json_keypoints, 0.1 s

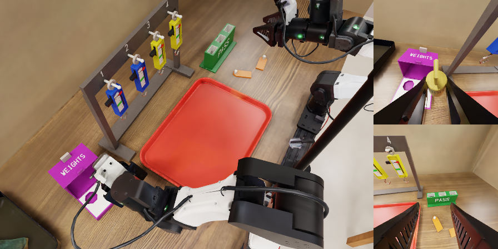R 263 -278 245, 93 -11 -35, -12 -99 1, 57. L 414 295 140, 92 -17 -36, -11 -97 20, 32. Camera 110 415 794, 26 -44 -86, -86 -51 0
{"right": {"points": [151.2, -264.0, 286.9, 267.5, -239.4, 244.9, 258.3, -316.0, 245.4]}, "left": {"points": [303.7, 316.3, 183.5, 410.9, 269.9, 145.5, 416.5, 320.9, 135.0]}}

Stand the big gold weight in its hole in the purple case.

{"right": {"points": [151.3, -264.1, 286.6, 267.7, -239.2, 244.9, 258.4, -316.2, 245.3]}, "left": {"points": [303.9, 348.2, 170.8, 405.3, 289.6, 135.1, 416.0, 335.7, 123.1]}}
